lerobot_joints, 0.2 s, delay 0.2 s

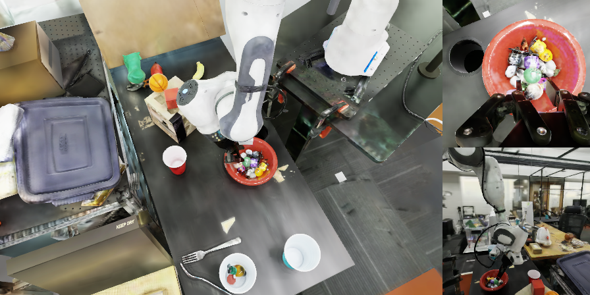R joints -12 47 2 -121 22 146 14, 430 -31 78, -30 30 -90, 70 71 0, 40. Camera 766 242 945, -31 -34 -89, -74 68 0
{"j1.pos": -12.1, "j2.pos": 47.3, "j3.pos": 2.3, "j4.pos": -121.5, "j5.pos": 21.6, "j6.pos": 145.8, "j7.pos": 13.6, "grip.pos": 46}

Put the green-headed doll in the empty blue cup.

{"j1.pos": -10.9, "j2.pos": 52.4, "j3.pos": 3.1, "j4.pos": -119.1, "j5.pos": 21.4, "j6.pos": 148.5, "j7.pos": 13.4, "grip.pos": 46}
